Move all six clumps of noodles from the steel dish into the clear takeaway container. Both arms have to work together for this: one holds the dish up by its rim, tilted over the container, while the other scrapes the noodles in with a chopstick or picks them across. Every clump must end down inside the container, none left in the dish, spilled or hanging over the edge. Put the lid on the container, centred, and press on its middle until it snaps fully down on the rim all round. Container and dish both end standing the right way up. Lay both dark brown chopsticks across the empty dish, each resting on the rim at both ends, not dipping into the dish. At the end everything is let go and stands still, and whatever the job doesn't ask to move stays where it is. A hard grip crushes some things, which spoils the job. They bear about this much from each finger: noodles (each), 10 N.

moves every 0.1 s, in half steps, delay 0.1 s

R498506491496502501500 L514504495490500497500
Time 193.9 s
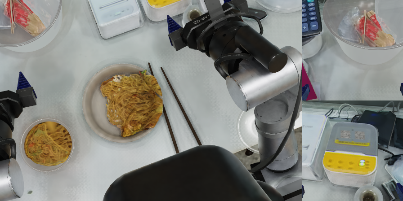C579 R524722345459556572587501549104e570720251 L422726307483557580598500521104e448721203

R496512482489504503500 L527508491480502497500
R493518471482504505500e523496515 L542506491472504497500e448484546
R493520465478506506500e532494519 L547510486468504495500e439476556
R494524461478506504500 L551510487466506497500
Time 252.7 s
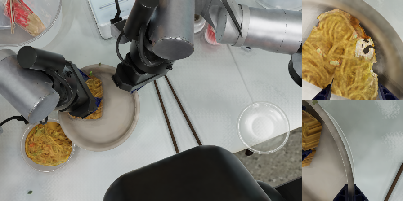C579 R492738301468593483580536547007e576675305 L471744304525596514450500587054e412681240

L500502500500500500495
L500502500500500500495
L501502498500500500495
L501502498500500500495
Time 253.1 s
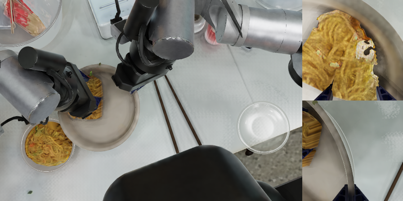C579 R492738301468593483580536547007e576675305 L471745304525596514450500587048e412681240

hold
hold
hold
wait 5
L495476496
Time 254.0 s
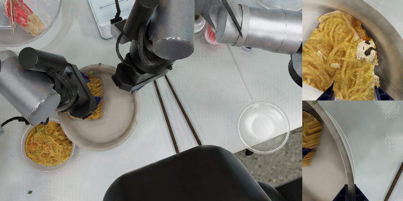C579 R493738301468593483580536548007e576675305 L471745303525596514450500587045e412681239

L487454494
L475444485499500504500
L467448470496500507500
L462474457495502511500
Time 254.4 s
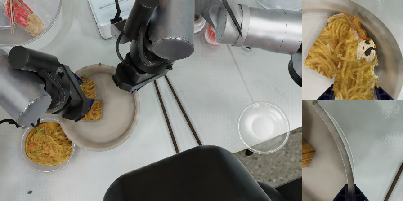C579 R493738301468593483580536548007e576675305 L467737300523596512450501586045e409677238

L460500448494502515500
L461512440492500514500
L476506467495500509500
L477508469495502509500
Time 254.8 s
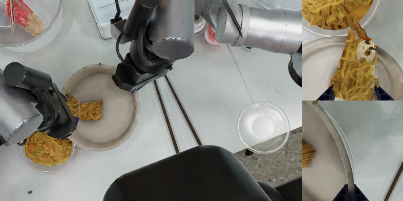C579 R493738301468593483580536548007e576675305 L459737290514599508450500587045e405673234

L472510459495502511500
L468510456493500511500
L476506465494500509500
L484504477496500507500
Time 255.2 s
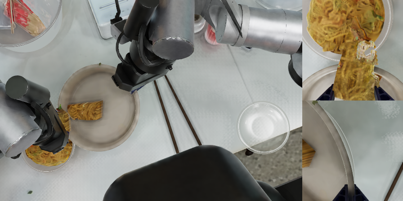C579 R493738301468593483580536548007e576675305 L454739282507600504450500587045e402672230

L486504482498500506500
L486504482498500506500
L488504484
L491502487497500503500e494480498
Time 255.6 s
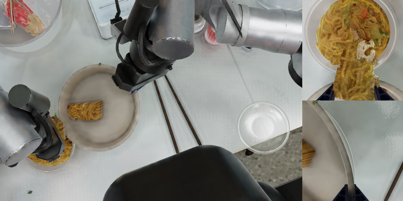C579 R493738301468593483580536548007e576675305 L451740278503600502450500587045e401671229

L491502489e494478500
L492500492499502504500
L494500492
L494500492499500502500
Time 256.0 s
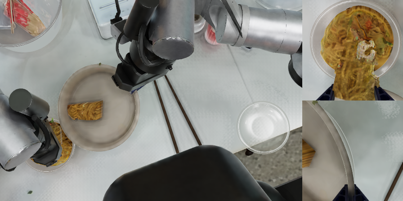C579 R493738301468593483580536548007e576675305 L450740276501600501450500587045e400669228

L493500494
L497500497
hold
hold
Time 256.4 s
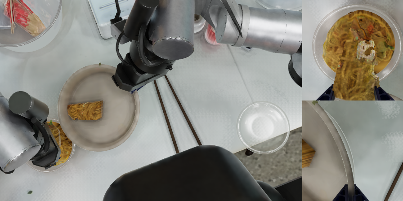C579 R493738301468593483580536548007e576675305 L449741275500600500450500587045e400669227

hold
L499524502
L501548502
L505564497
L502566499
L503552497
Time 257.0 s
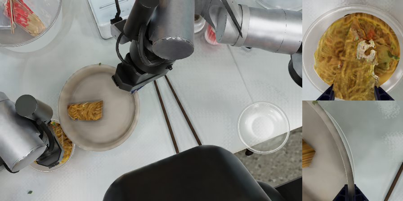C579 R493738301468593483580536548007e576675305 L449750276500600501450499587045e401673227

L503536497
L502518499498500499506
L502506499498500499506
hold
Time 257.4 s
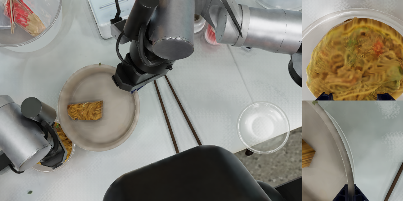C579 R493738301468593483580536548007e576675305 L449757275500600500450500587048e402676226

hold
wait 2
L500478500
L500456500
L502428509504504501495
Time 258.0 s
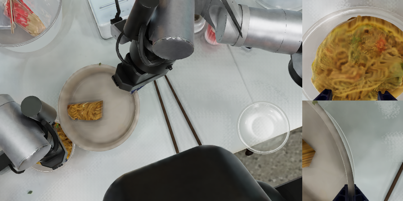C579 R493738301468593483580536548007e576675305 L449754274501600499450501587050e402675227

L505412512504508499495
L514432525510518492495
L520462532513526489500
L525482530511526489500
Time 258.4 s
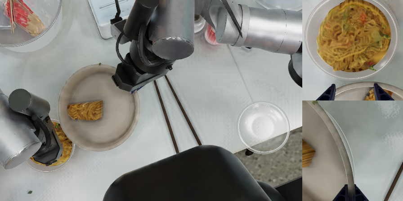C579 R493738301468593483580536548007e576675305 L452740278504600503460499592044e400669228

L525488532511526489500
L527492530511526489500
L525494530511524489500
L516498517506516493500e504516499
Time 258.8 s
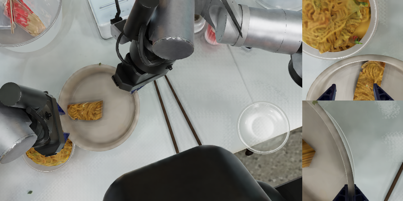C579 R493738301468593483580536548007e576675305 L457738284514599510479493598044e401669229

L513498514505512495500e504516499
L514498516506514493500
L512498516506512493500
L511498513504508495500
